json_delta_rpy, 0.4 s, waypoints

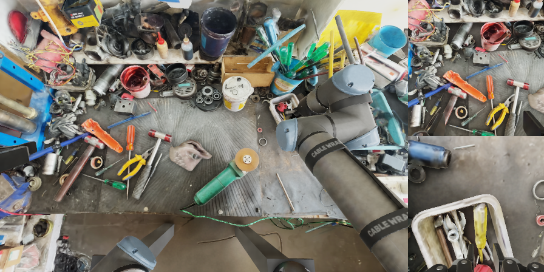R 573 -338 86, 7 4 -100, -9 100 3, 25. L 376 362 428, 49 -1 -87, 0 -100 1, 88. Camera 294 -10 795, 28 1 -96, 2 -100 -1

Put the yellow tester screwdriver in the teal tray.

{"right": {"position": {"x": 2.3, "y": -0.3, "z": -48.1}, "rotation": {"roll": -0.2, "pitch": 2.2, "yaw": -0.6}, "grip": 0.29}}
